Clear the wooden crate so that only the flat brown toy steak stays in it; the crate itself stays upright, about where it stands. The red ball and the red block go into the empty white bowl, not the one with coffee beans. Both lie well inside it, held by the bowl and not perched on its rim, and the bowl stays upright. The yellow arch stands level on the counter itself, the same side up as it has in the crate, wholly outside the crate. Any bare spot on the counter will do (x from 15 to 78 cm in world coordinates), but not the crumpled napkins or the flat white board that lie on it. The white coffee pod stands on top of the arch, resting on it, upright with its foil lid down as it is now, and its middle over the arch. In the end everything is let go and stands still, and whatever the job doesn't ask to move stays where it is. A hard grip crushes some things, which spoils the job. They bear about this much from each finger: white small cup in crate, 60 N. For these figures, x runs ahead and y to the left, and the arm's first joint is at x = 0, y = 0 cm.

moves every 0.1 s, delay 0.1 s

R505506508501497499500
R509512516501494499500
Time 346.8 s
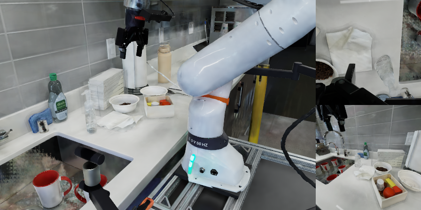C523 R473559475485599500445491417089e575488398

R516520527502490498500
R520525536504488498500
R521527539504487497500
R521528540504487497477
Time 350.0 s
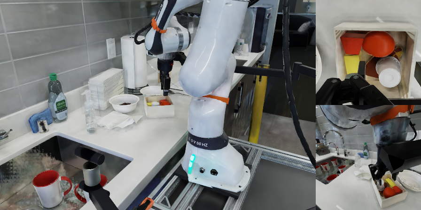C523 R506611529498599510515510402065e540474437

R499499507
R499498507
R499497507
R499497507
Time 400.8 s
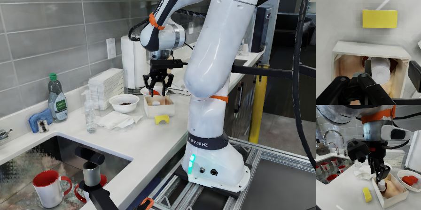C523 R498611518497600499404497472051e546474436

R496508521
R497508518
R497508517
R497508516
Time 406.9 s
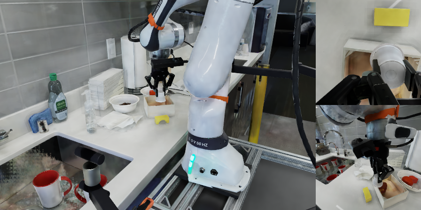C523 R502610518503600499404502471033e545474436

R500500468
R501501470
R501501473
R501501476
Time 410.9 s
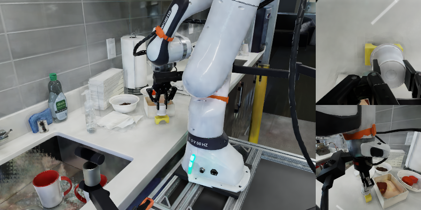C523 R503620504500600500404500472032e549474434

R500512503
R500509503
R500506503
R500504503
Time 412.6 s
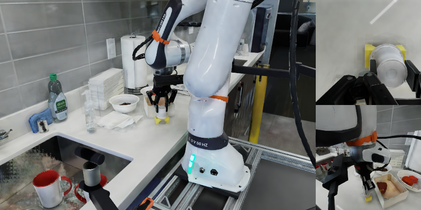C523 R503624505500600500404500472044e543474437

R500499501500500500517
R500498501500500500509
R500498501
hold
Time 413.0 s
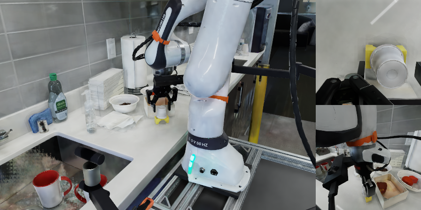C523 R503624505500600500404500472066e543474437

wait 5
R500495499
R500490500
R499478500
R499468500
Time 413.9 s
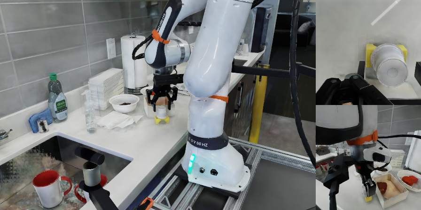C523 R503623505501600499404501471066e544474436

R499454500501502501523
R499444499501502502523
R500442498502502503521
R500443498502502503512
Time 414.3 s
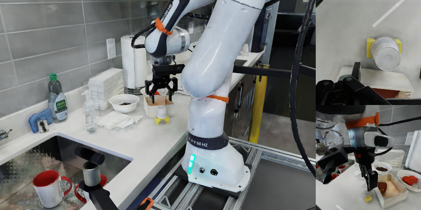C523 R503612506502600498405502470081e554475430

R501452497502502502500
R501460496
R501471497
R501479497
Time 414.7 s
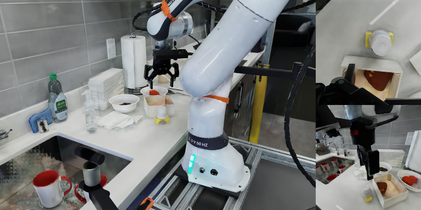C523 R503598505500600499405500470089e565478420

R501489498
R501495499
R501499499
hold
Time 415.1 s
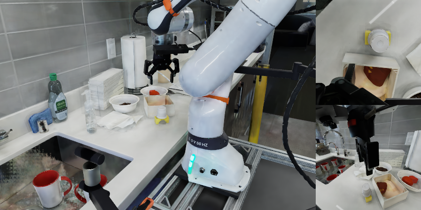C523 R502594505499600499405499470089e568480418

hold
hold
hold
hold
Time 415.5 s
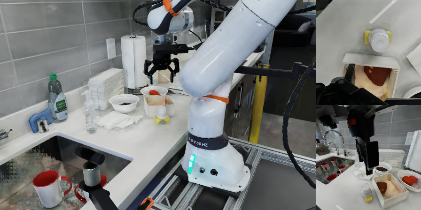C523 R502593505500600500404500471089e568480418

hold
R501501499
R501502499
hold
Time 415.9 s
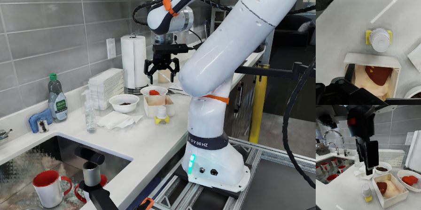C523 R503593505500600500404500472089e568480417

hold
hold
hold
hold
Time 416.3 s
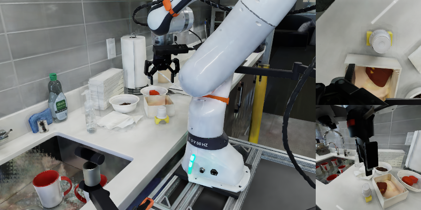C523 R503594505501600500404501472089e568480417

hold
hold
hold
hold
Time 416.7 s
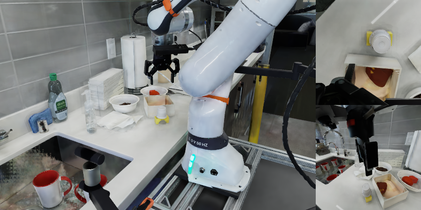C523 R503594505501600500404501472089e568480417

hold
hold
hold
hold
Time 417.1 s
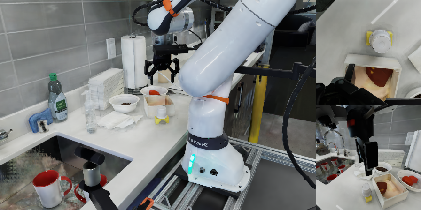C523 R503594505501600500404501472089e568480417

hold
hold
hold
hold
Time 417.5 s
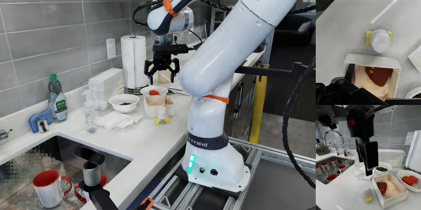C523 R503594505500600500404500472089e568480417

done
